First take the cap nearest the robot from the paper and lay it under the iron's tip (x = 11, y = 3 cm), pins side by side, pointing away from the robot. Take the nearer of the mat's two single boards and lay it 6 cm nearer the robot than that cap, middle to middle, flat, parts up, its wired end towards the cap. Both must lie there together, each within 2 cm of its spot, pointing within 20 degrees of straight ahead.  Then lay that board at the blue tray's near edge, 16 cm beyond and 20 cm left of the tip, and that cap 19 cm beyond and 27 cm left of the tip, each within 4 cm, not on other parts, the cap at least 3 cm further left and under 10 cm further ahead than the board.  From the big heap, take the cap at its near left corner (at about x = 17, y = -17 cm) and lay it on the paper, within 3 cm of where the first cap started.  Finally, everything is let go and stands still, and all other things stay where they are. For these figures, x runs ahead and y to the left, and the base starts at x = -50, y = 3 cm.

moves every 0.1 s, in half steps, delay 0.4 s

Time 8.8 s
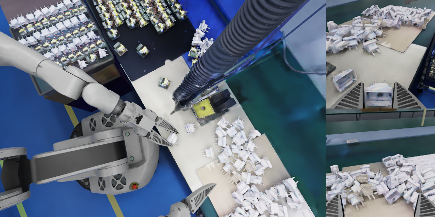C582 R547647193587546518521500402119e393623171 L512671246573555460452501412047e376597316 E500533

L488504518500478502490
L485508521500474502490
L485506521500470502490
L483508521500468502490
L484508519498466502490
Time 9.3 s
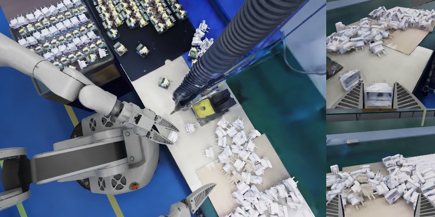C582 R547647193587546518521500402119e393623171 L512670251578555470464501407047e373599315 E500533

L486508519498466502490
L488508518498468502490
L489506520498468502490
L489504520498466500490
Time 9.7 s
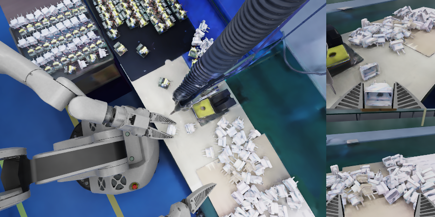C582 R547647193587546518521500402119e393623171 L510670256583555488485501401047e370605312 E500533

L492502519498466500490
L496502520498468500490
L498500518498470500490
L499500514498474500490e500536434
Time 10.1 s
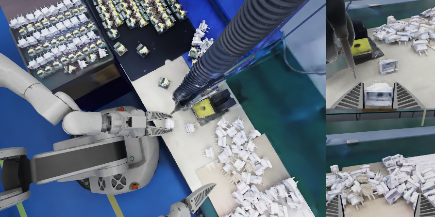C582 R547647193587546518521500402119e393623171 L508671263583555511513501401047e370612304 E500533

L501500513498476498490e496536434
L492522498498482502490
L496518501498486502490
L499508506500490500490e492518459
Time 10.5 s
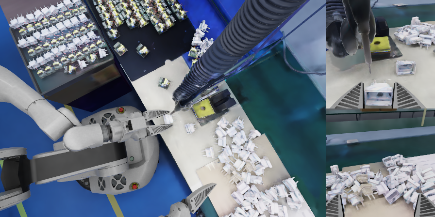C582 R547647193587546518521500402119e393623171 L508670268579554528533501406047e371617294 E500533

L502506502e484520462
L495524485
L495522493
L500510502e488514473
